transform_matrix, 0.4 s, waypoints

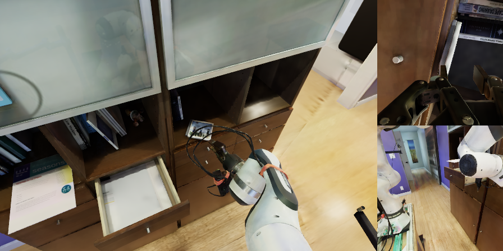R 687 -251 392, 97 14 -19, 15 23 96, 39. Camera 229 63 1123, 61 -27 -74, -40 -92 0
matrix: -0.177 0.152 0.972 0.687 0.964 0.227 0.140 -0.251 -0.200 0.962 -0.186 0.392; gripper: 0.039

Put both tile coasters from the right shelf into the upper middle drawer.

matrix: -0.048 0.052 0.997 0.684 0.999 0.002 0.048 -0.249 0.000 0.999 -0.052 0.370; gripper: 0.046
